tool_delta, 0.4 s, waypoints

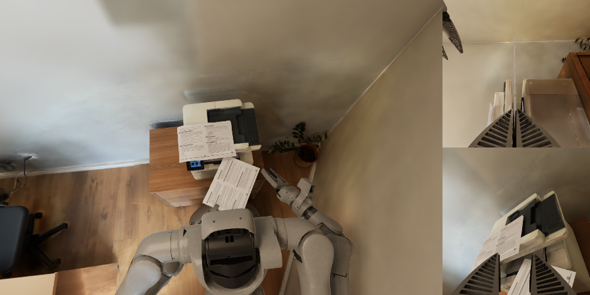R 191 1020 292, -54 36 76, 71 68 18, 44. L -47 1229 166, 59 0 80, 0 100 0, 1. Camera 1465, -2 93 38, 100 2 0

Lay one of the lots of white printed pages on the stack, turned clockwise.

R469471473520490528502 L496450472500537500499
